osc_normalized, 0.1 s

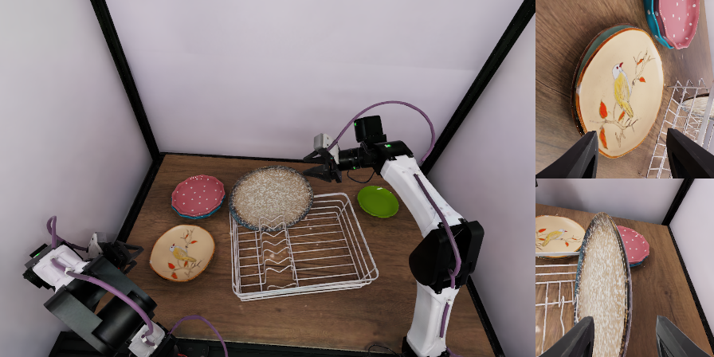R 438 -33 294, 15 89 -43, 97 -5 22, 39. L 212 431 129, 65 -40 -65, 46 -47 75, 44. Camera -130 61 859, 67 2 -74, 6 -100 2

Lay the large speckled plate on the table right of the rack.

[-0.001, -0.002, 0.001, -0.002, 0.005, 0.006, 0.10, 0.000, 0.000, 0.000, 0.000, 0.000, 0.000, -0.03]
